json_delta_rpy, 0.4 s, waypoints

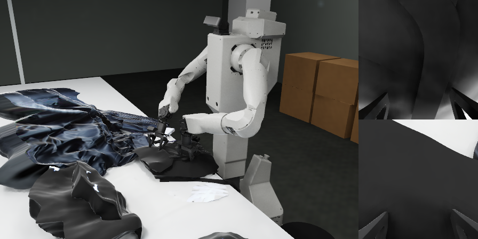R 490 -18 106, 43 32 -84, 58 -82 -1, 71. L 346 120 77, 0 -1 -100, -53 85 -1, 71. Camera 967 1698 927, -32 -88 -34, -94 34 0

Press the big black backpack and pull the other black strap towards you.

{"right": {"position": {"x": -3.4, "y": -7.1, "z": -12.8}, "rotation": {"roll": -1.5, "pitch": 1.0, "yaw": 0.0}, "grip": 0.80}, "left": {"position": {"x": -2.6, "y": 0.0, "z": -2.9}, "rotation": {"roll": 0.3, "pitch": 0.2, "yaw": -0.4}, "grip": 0.80}}
